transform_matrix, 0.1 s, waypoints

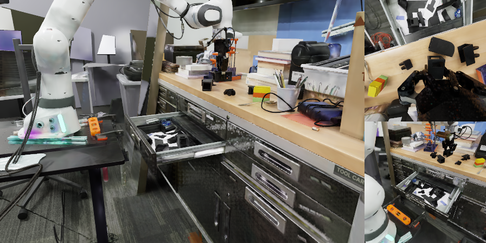R 713 30 69, 2 0 -100, 23 97 0, 45. Camera 135 -1100 257, 30 90 -31, 95 -32 0
matrix: -0.974 0.226 0.023 0.713 0.226 0.974 -0.001 0.030 -0.022 0.004 -1.000 0.069; gripper: 0.045

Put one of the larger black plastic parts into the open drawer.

matrix: -0.973 0.230 -0.004 0.700 0.230 0.973 -0.001 0.028 0.004 -0.002 -1.000 0.093; gripper: 0.005
